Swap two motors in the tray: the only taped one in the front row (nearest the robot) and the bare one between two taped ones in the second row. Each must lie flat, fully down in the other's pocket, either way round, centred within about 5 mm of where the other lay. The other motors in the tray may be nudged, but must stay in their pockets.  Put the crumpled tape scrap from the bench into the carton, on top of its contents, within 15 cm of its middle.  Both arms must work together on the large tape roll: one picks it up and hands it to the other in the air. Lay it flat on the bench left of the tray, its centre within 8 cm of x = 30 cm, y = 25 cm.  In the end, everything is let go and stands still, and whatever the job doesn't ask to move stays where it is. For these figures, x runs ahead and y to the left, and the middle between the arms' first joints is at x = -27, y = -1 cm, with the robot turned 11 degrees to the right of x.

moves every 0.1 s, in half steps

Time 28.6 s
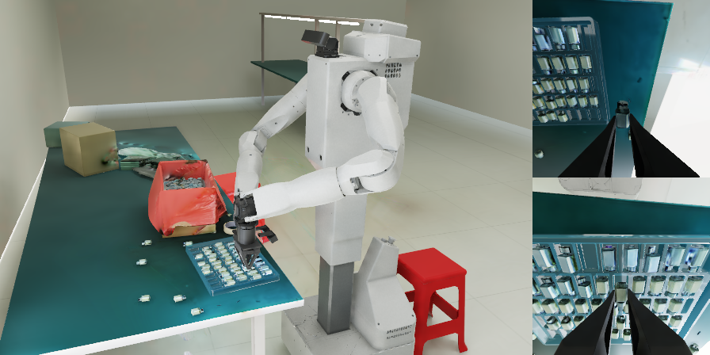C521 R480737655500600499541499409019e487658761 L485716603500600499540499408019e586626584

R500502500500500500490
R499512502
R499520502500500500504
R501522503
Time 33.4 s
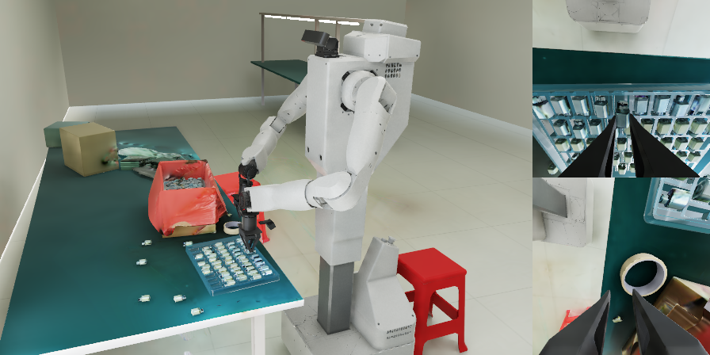C521 R473731735490599494415488448033e512659840 L484737670500600499541499409019e564650604

R496498500 L500502504
hold
hold
hold
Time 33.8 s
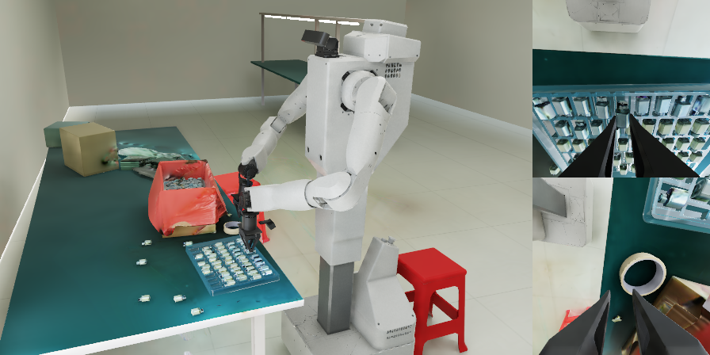C521 R472730735490599494415488448033e512659840 L484737670500600499540499409019e564650605

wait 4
R500516496
R498532493
R497542490 L501508498
R498546495 L503516499
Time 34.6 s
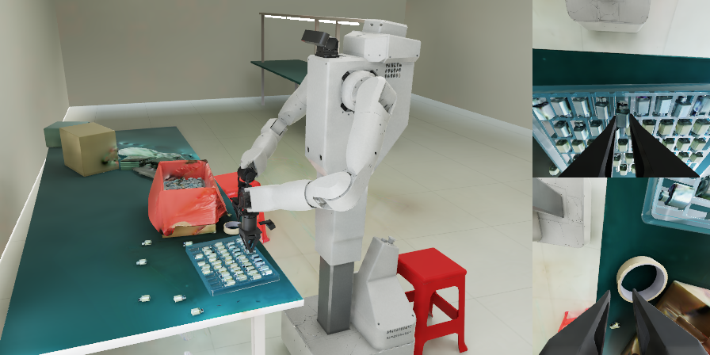C521 R471735734489599493415487448033e513661838 L484738670499600499540499409019e564650605

R499538497e523524485 L503520499
R500530500e524524488 L503520503
R507520498 L500510504
R504510500
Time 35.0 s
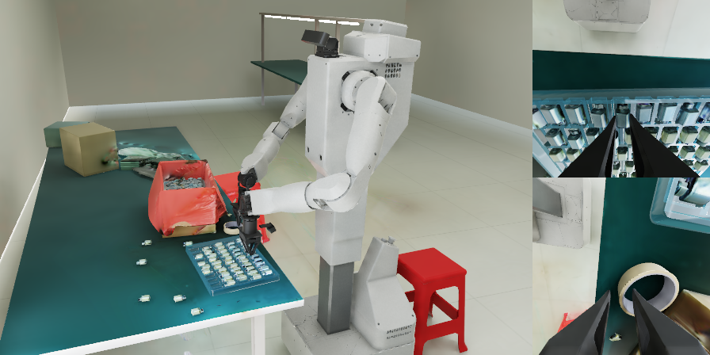C521 R472740733490599493415488448033e516665836 L484741670500600499540499409019e564651606

hold
hold
hold
R499500502500500500467 L500500500503498499514
R499500502500500500467 L500500500503498499506
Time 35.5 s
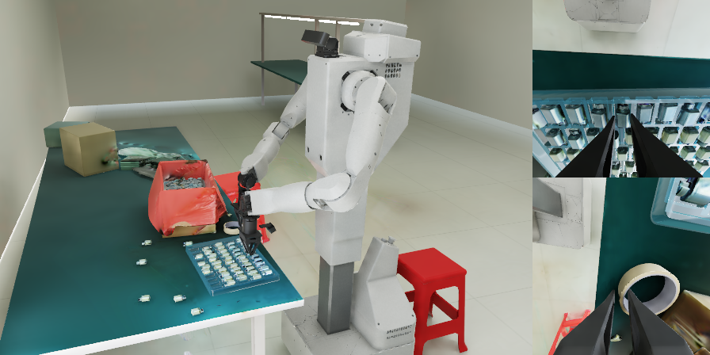C521 R472741733490599493415488448014e516665835 L484741670500600500541500409025e564651606

R499500502500500500480
R500500500500500500492
R500500500500500500492
R500500500500500500492
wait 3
R510480502 L500474500
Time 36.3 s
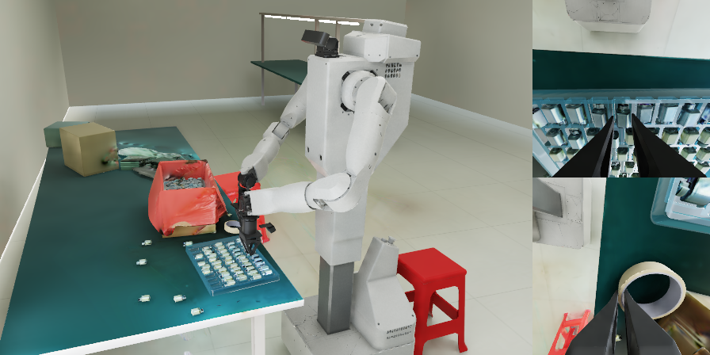C521 R472740733490599493415488448009e516664836 L484741670500600500541500409025e564651605

R518460503 L500450500
R541434492 L498428493506488489526
R559422486 L492418476510474480526
R561422453479500488492e532514506 L490432460518458468515
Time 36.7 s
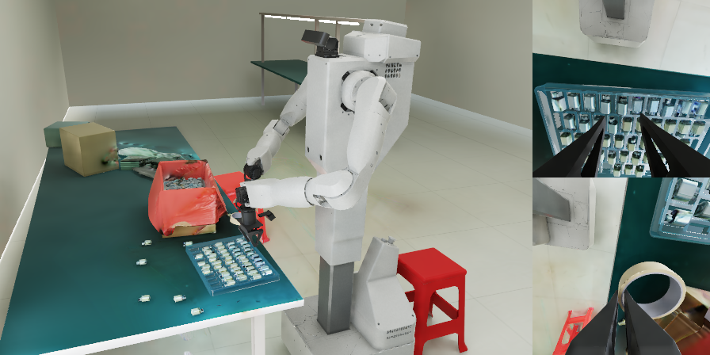C521 R479730732490599494415489449009e516662838 L487730671510599506548500412049e564649603

R558432426459498474492e557532496 L492450454526450461500
R546450413441502463492e575546488 L498464448533446459500
R556466408436500454492 L502466449534446462500
R555476412436500454492 L506466451540446464500
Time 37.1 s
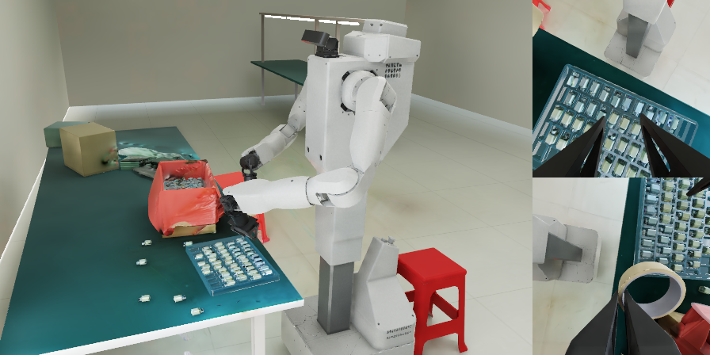C521 R487717715514588455413490453009e527669836 L485719663530586541579502438050e566646600

R543480416439502458492 L505468453543446467500
R536478417440504460492 L505472459545444472500
R533472414440506462492 L508476467545446477500
R533470414437506463492 L508480484549446482500
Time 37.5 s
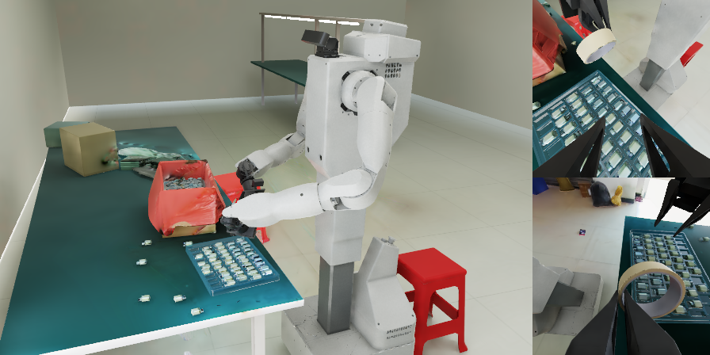C521 R492711701531560427410494457009e538677829 L484711658523564573595502468050e574646597

R533470414437506463492 L508484497553446486500
R531472418441508465492 L511488506553448490500
R526472420442508467492 L512490513553448495500
R522476438454506476492 L512494513547456501500
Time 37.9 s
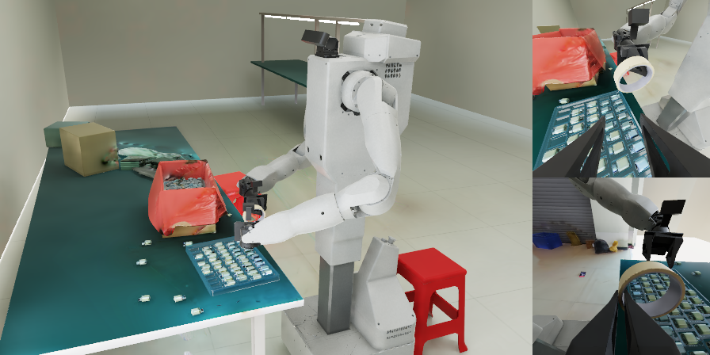C521 R498705684536512408407499463009e551685814 L483706659489527596599501511050e589650597

R511490466477502487492 L513498511532472501500
R507490477484502492492 L508494512533470504500
R501492487489502496492 L498484510531470508500
R501496492494502498492 L501484509529472507500
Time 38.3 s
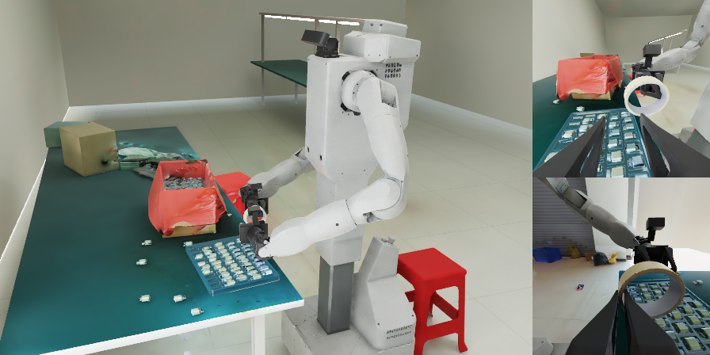C521 R498704680535501406406501465009e554688808 L483703660467503594595501533050e598654600

R501496496 L514506509510488502500
L509504505
R503496499
L491490495
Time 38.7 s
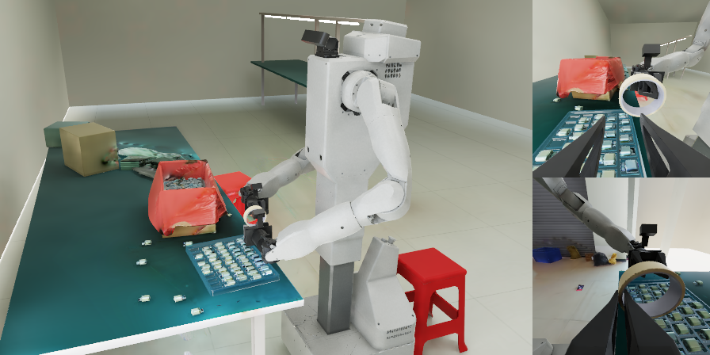C521 R498704680535501406406500465008e554688808 L485705662464500593593498536050e601655601

L495492496
L498496499
hold
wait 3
L492500521
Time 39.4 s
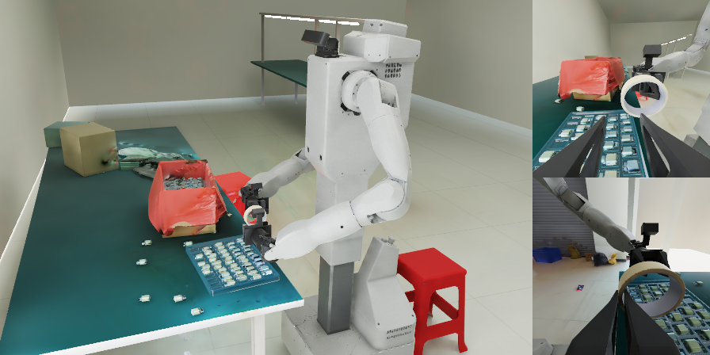C521 R499703680535501406406500465008e555688808 L484704661464501593593500536050e600655601

L486498542
L481496557
L481496568
L483498556
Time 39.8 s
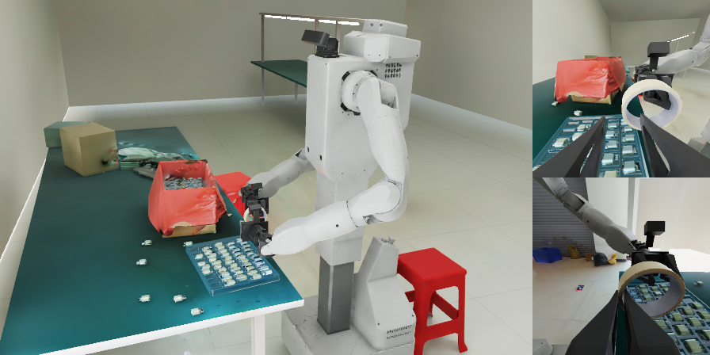C521 R499703680535500406406500465008e555688808 L481703670464501593593500536050e598657603

L486498542
L492498521502502501460
L496498509500502500460
L499500504501500498465
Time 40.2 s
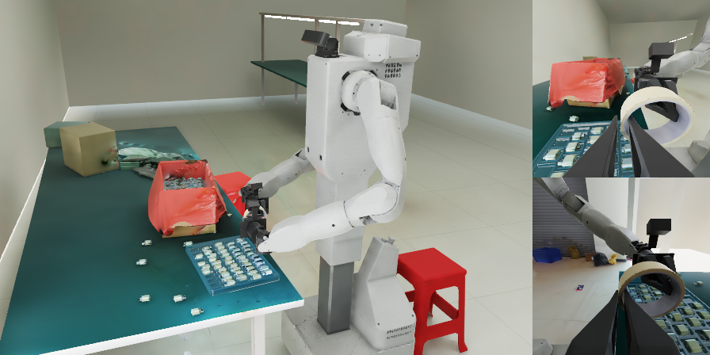C521 R499703680535500406406500465008e555688808 L480703674464500593593501536015e597659604

L499500502501500498485
L497500501501498498492
L497502501501500498492
L498502499501500498492
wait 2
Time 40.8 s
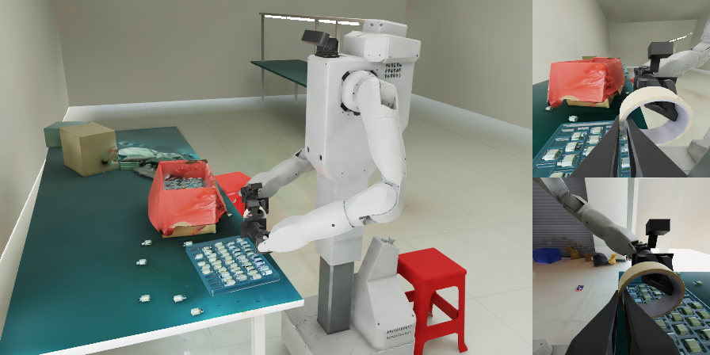C521 R498703680535500406406501465008e555688808 L480703674465500594594500535009e597659604

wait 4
R500500500500500500534
R500500500500500500534
R498502499500500500527
R496502499501502498507 L502496505
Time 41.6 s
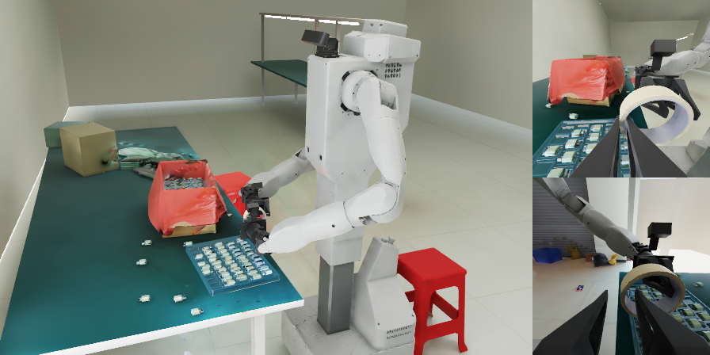C521 R499703680535500406406500465040e555688808 L480704674464501593593499536009e597659604

L502496505
L503498503
L501500503
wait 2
R490502526502498501500 L509500476
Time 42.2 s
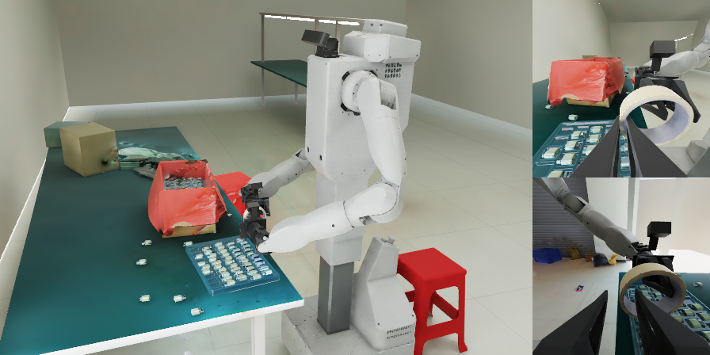C521 R499703680535500406406500465041e554687809 L480703674465500594594499535009e597658604

R481502550 L518500451
R469512580522486510500 L520512409478498491492
R474514563524488511500 L510514423476496491492
R469510571532480517500 L510516407464498488492
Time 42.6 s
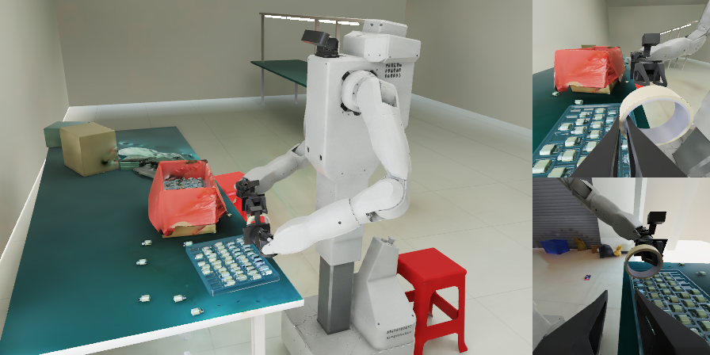C521 R495705692542512410409501458041e548684817 L483706661465514593593499536009e600652598

R463510574543470527500 L500516397449498483492
R461518586557460537500 L499526384431502474492
R443514588554462544500 L495520367426500474492e499438459
R445510584551462545500 L488516363428498477492e491448467
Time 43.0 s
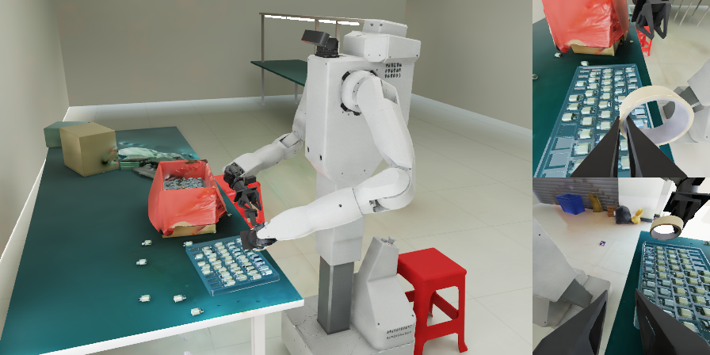C521 R489710707554552434423500436041e529676826 L484712639471558576593500536009e600641590

R452512582548462548500 L495518378430498476493
R453512583545462551500 L501524385431500474493
R452514587541460554500 L495520385430500476493
R451516595539460555500e430426550 L490516381430500476493
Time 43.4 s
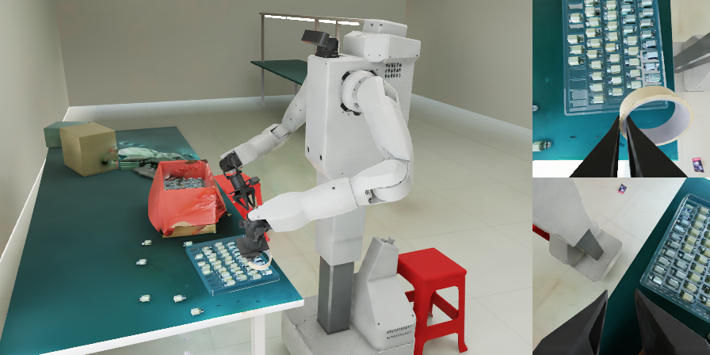C521 R483715723543585470443500418041e515665833 L486719615487592537594499535009e595634587

R450516599534460558500e442422562 L487514384432500476493
R445514610532460563500 L484518391436498478493
R444516613526460566500 L484532434460498487493e458516514
R454518611521460562500 L485544471481500495493e471528519
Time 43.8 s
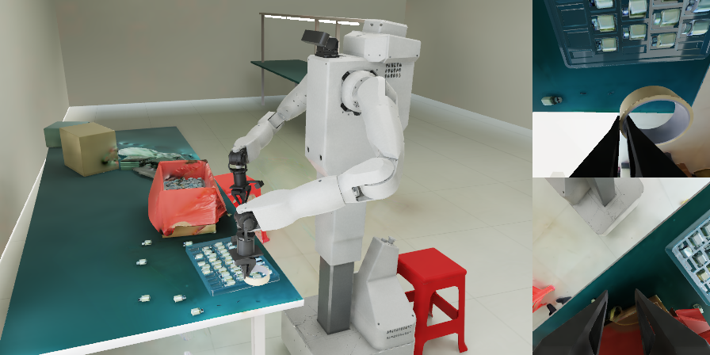C521 R472719742505600496469498405041e509652845 L483723596498600501593501536009e587633587

R464524612518460560500 L500550496
R467526616515460561500 L509548504
R466534611511464556500 L507524505
R467542603509468550500 L499506502
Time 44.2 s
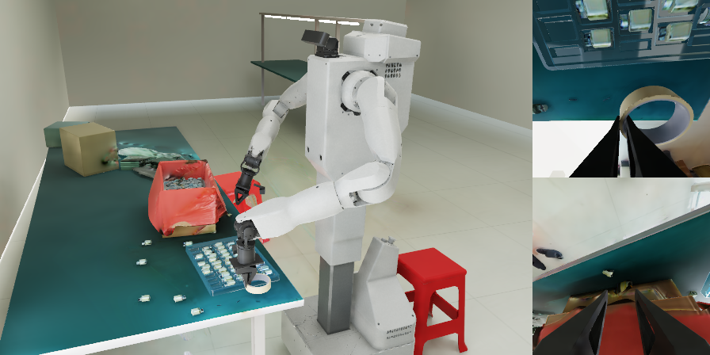C521 R464724760463593498498497400041e515641859 L485731596501600499593499536009e585637589

R470546568506482530500 L496498499
R479550539505496510500 L496498499
R486530510
R491506495
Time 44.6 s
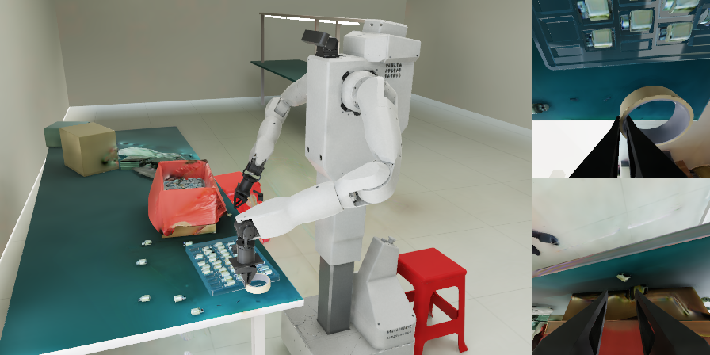C521 R461733768455589499503500400041e517638862 L485730596501600499593499536009e585637589

R500498496
hold
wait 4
R491516496 L503520499
R482532491 L503542499
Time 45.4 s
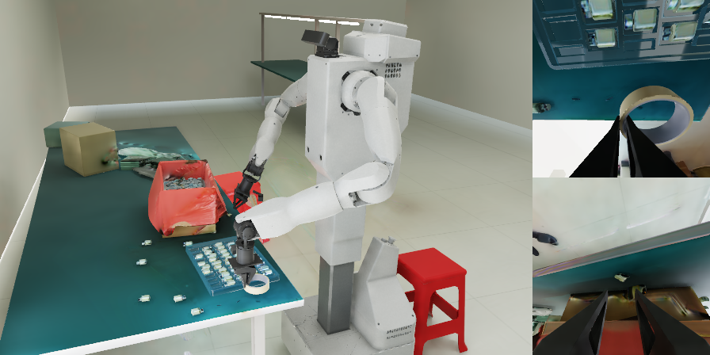C521 R461733767455589498503500400041e517639862 L484731596500600499593500536009e585637589

R479540492 L506552502
R481538495 L510556508
R485530499 L510544508
R490524503 L505530504
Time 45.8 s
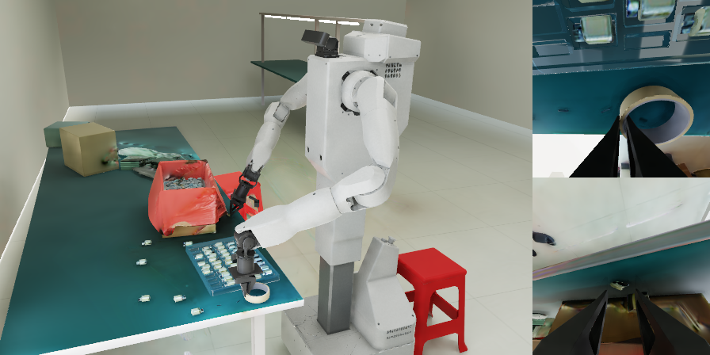C521 R456740766454589498502499400041e517644858 L484740596500600499593500536009e583641592

R496512500 L506516502
R499506502 L504508501
L504504501
hold
L502504501
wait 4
R492510503
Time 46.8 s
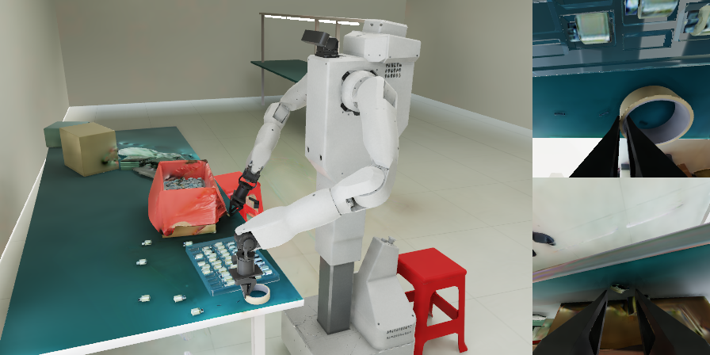C521 R456741766454589498502499400041e517644858 L484741596500600500593500536009e583642592

R487522506
R490518505
R497508501
R500500500
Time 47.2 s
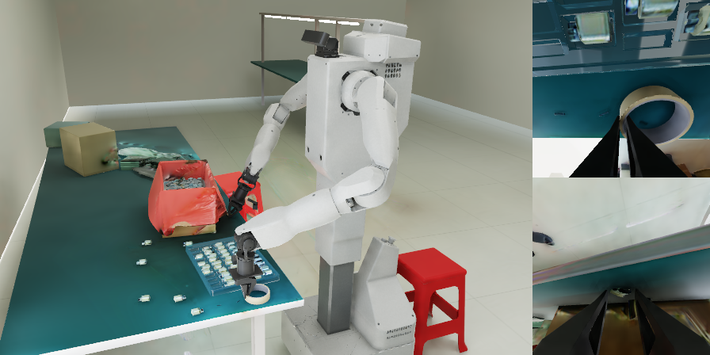C521 R455743766454589498503499400041e517645857 L484741596500600500593500536009e583642592

R500500500
hold
hold
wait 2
R500500500500500500473 L500500500500500500517
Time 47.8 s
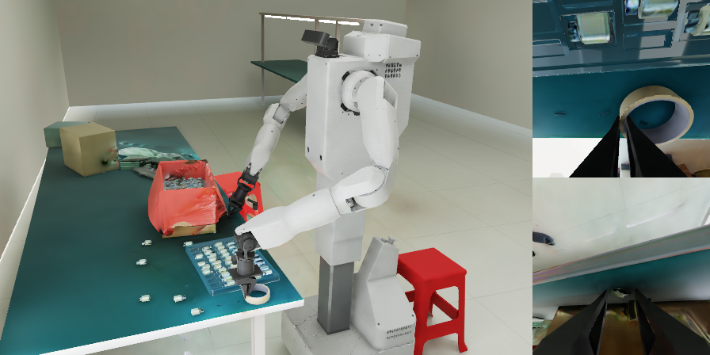C521 R454743766454589498503499400035e517645857 L484741596500600500593500536009e583642592

R500500500500500500473 L500500500500500500517
R500500500500500500484 L502500501500500500514
R500500500500500500489
R500500500500500500490
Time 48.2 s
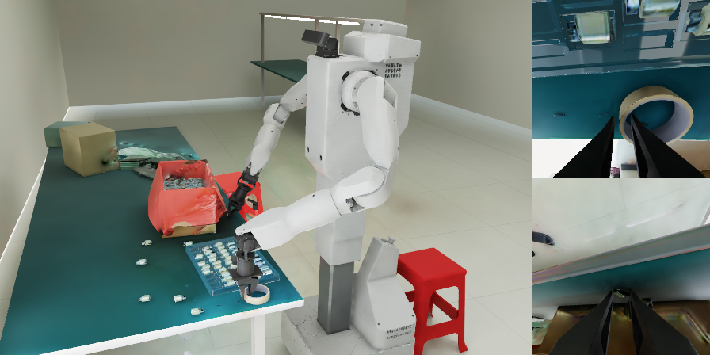C521 R455743766454589498503499400024e517645857 L484741596500600500593500536024e583642592

R500500500500500500491
R500500500500500500491
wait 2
R506486500 L501476498
R515472501 L501454498
R525452501 L509424504
R529442507 L513402499
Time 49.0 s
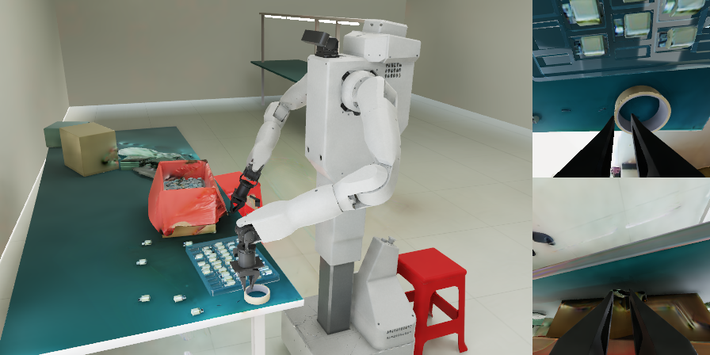C521 R458737765455589498503499400024e517643859 L486733599501600500594499535024e586638590

R527448508 L528390506
R521456508 L536392512
R512476507 L536416514
R506492507 L527438508
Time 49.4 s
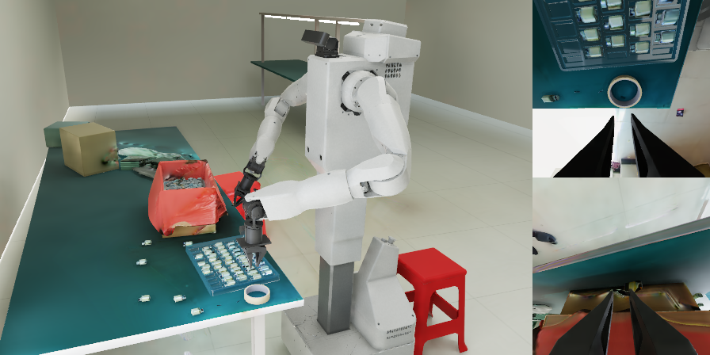C521 R462730766455589498504499400024e517638862 L491715602500600500594500535024e593629584

R502500505 L515470501
R500502504 L506488502
R500502504
hold
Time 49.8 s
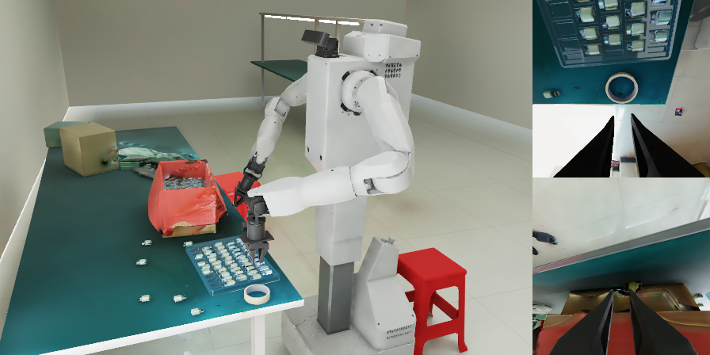C521 R462730766455589498504499400024e517638862 L493711601500600499594500535024e595627583

hold
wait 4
R500476500499512491490
R502452501499522480490
R499414497495538468490
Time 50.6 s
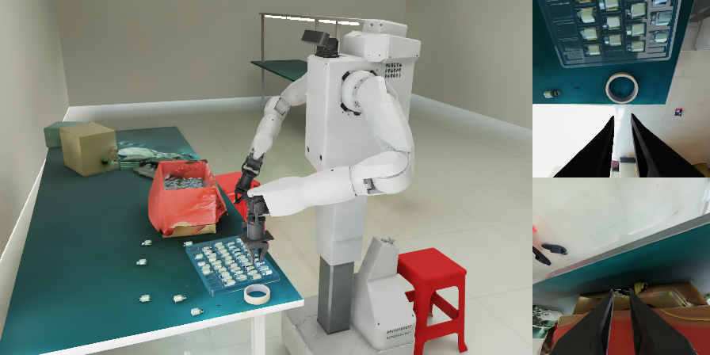C521 R464725768466594503491500400023e516637862 L493711601500600499593500536024e595627583

R494392493493546463490
R490418492494530476490
R490416492490532477490
R508402497485546460490
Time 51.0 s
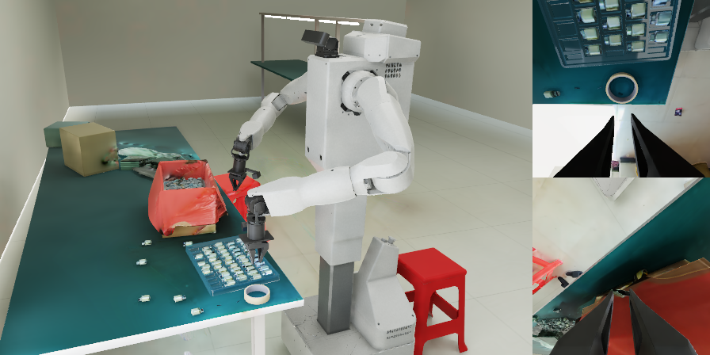C521 R465708767491599504463500407023e511632862 L493711601500600499593500536024e595627583

R491378495478556455490
R464362488473558464490
R433396474478544473490
R403432463487528482490
